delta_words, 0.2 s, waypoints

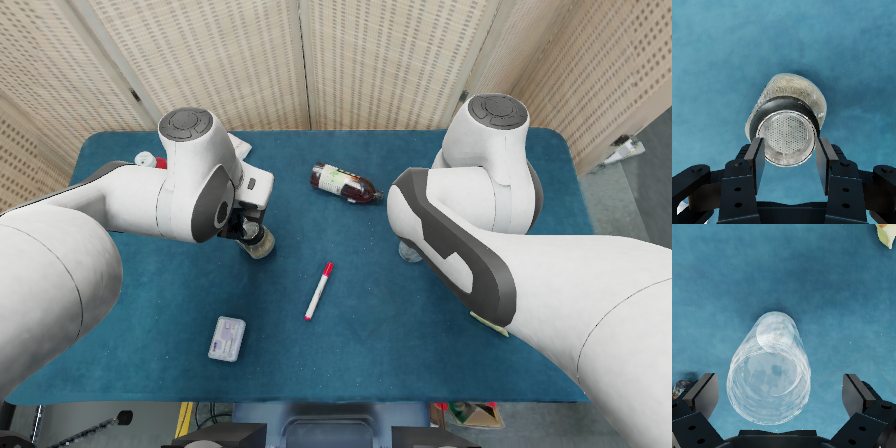R 191 672 289, 0 100 -1, -1 -1 -100, 85. L -199 715 308, -1 100 0, -20 0 -98, 36. Camera 870, 0 92 39, 100 0 0

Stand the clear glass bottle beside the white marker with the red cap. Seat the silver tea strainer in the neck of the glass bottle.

R left 2 down 15 away 8 tipaway 1 L left 1 down 14 away 4 tipaway 0 open 1
